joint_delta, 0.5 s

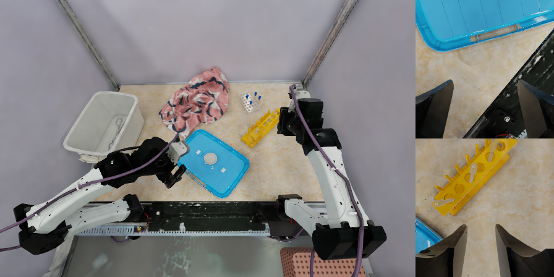R joints 3 59 61 -42 3 2, 296 -305 228, 76 -3 -65, -3 -100 0, 33. L joints -54 52 55 -56 -1 0, 134 128 182, 36 -48 -80, -80 -60 0, 77. Camera -107 -23 859, 48 3 -87, 0 -100 -3

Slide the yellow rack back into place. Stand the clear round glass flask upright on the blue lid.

R500500500500500500499 L500499500510500500501
